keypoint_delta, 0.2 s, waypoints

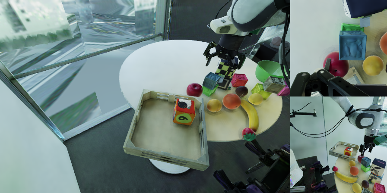R 318 362 513, -1 100 2, 72 2 -70, 88. Camera 518, 0 72 69, 100 0 0

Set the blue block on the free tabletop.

R500504514501504491505498495
